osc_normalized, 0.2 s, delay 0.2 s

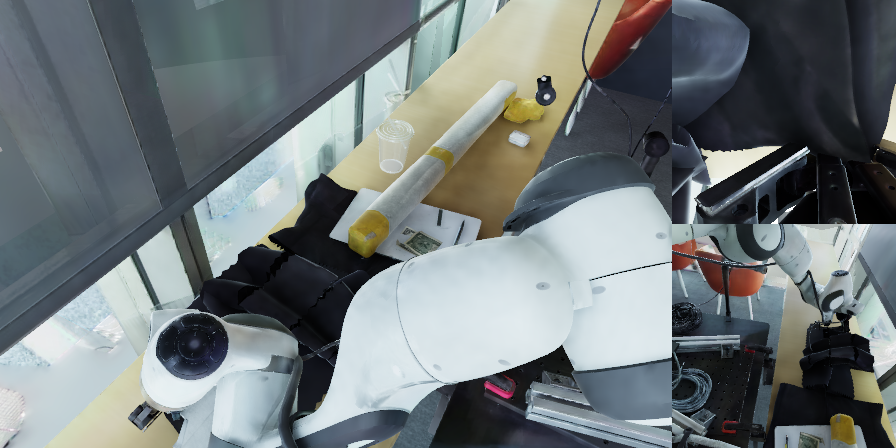R 721 421 26, 47 1 -88, -3 100 -1, 0. Camera 298 551 747, 40 -60 -69, -83 -55 0

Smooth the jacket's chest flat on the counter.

[-0.034, 0.004, 0.001, 0.000, 0.000, 0.000, 1.00]
